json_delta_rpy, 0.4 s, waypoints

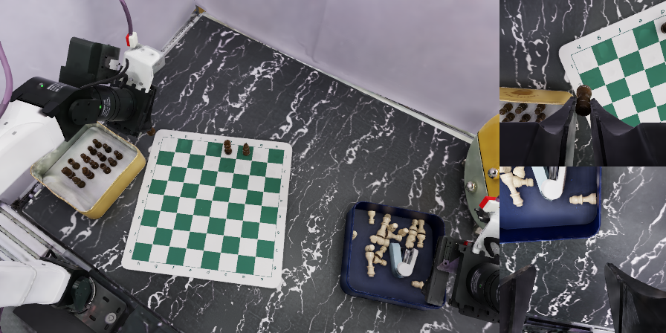R 355 -253 157, 31 10 -95, 31 -95 0, 69. L 340 375 148, 59 4 -81, 6 -100 0, 14. Camera 143 -8 768, 33 22 -92, 54 -84 -1

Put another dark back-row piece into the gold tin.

{"right": {"position": {"x": -0.2, "y": 0.2, "z": -0.1}, "rotation": {"roll": 0.0, "pitch": 0.1, "yaw": 0.0}}, "left": {"position": {"x": -46.8, "y": 52.5, "z": -39.2}, "rotation": {"roll": 0.1, "pitch": 0.0, "yaw": -0.6}, "grip": 0.00}}
